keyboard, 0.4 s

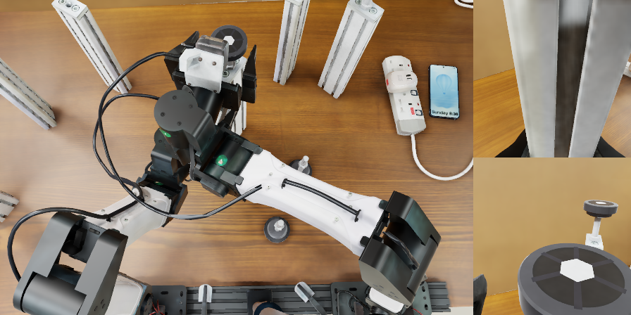R -28 550 367, 30 2 95, 95 -4 -30, 93. L -25 734 353, 56 19 81, 82 0 -57, 30. Camera 911, -2 95 31, 100 2 0

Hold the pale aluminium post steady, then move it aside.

R> a6 r1 s10 q27 L> x16
